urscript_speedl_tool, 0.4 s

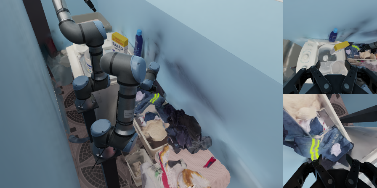R 32 1051 1229, -18 94 29, -94 -25 22, 87. L -363 548 1592, 43 88 19, 45 -3 -89, 88. Camera 1306, 0 66 75, 100 0 0

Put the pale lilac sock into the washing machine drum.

speedl(in_tool([-0.043, 0.024, 0.114, 0.17, 0.21, 0.61]), a=5) # right
rq_move(2) # right
speedl(in_tool([0.000, 0.000, 0.000, 0.00, 0.00, 0.00]), a=5) # left
rq_move(0) # left
